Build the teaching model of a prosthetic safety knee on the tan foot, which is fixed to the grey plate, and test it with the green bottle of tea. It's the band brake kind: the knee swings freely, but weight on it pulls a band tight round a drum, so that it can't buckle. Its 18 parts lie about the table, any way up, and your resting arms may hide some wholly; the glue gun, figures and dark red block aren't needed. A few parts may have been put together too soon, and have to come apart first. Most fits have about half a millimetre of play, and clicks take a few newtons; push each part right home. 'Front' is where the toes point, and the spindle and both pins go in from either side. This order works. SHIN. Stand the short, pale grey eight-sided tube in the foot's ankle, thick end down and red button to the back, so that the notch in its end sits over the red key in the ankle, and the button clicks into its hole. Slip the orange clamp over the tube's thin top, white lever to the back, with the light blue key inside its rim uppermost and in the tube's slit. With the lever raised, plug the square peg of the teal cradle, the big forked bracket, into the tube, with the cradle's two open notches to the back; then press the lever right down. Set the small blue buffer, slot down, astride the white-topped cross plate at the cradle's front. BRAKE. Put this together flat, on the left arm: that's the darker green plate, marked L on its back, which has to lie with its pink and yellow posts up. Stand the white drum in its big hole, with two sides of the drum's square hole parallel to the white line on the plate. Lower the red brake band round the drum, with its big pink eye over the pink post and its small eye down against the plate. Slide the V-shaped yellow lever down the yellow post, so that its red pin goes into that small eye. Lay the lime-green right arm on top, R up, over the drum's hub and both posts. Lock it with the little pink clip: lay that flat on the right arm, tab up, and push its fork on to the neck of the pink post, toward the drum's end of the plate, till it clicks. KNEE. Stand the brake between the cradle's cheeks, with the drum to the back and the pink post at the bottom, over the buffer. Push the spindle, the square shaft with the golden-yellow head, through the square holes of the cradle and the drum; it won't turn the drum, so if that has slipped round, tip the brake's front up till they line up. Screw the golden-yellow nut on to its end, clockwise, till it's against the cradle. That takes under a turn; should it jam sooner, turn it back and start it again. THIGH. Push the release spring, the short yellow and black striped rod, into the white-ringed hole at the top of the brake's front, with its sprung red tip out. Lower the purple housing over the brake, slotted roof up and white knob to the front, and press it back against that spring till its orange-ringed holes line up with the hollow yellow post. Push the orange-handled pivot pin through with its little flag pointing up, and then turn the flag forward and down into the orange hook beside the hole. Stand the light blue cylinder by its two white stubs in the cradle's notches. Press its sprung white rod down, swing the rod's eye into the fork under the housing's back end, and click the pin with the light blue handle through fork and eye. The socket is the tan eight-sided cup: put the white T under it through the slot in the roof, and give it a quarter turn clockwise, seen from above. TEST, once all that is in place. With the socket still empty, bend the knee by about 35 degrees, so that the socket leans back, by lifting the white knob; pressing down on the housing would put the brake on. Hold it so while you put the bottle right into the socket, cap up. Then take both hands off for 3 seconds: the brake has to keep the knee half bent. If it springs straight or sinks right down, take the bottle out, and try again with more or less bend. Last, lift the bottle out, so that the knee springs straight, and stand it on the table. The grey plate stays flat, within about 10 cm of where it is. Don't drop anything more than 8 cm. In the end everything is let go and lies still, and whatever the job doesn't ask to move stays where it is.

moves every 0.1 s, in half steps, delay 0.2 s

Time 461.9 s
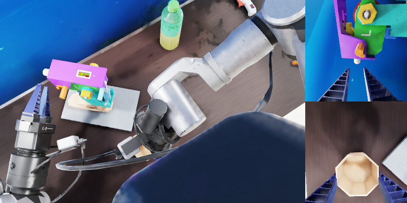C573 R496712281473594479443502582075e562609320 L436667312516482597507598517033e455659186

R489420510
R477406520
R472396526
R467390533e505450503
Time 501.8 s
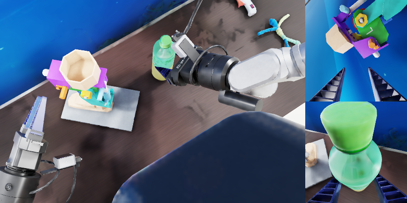C573 R507697344428552546555503583062e601606313 L441656301528486595448581527053e450655174

R500506496
R499504497
R499504497
R500504496
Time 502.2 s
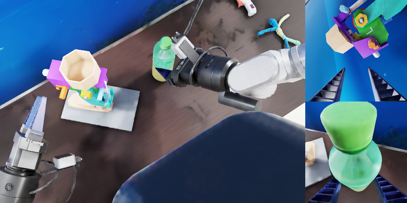C573 R507698344428553546555503583062e600607313 L441656301528486595448581527053e450655174

R498504495
R499502497
hold
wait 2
R500502500
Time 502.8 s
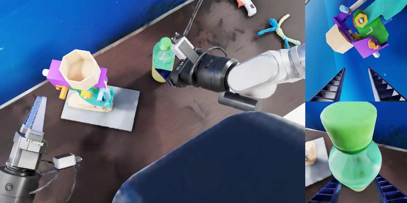C573 R507698343428553545555503584062e600607313 L441656301528486595448581527053e450655174

R500504500
R500506500
R501508498
R500500500
R500500500
hold
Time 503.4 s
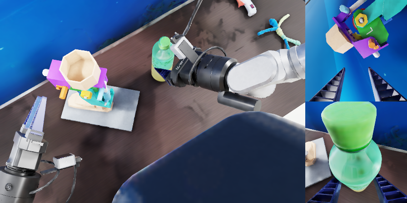C573 R507698344428552545555503584062e600608313 L441656301528486595448581527053e450655174

hold
hold
R501502498502500501535
R504504497502500501535
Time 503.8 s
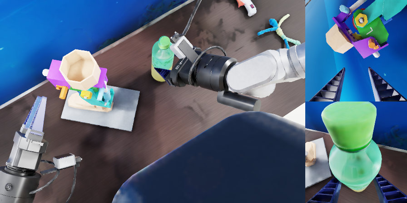C573 R506698344428553545555503583062e600607313 L441656301528486595448581527053e450655174

R503504499500500500530
R500502500500500500511
hold
hold
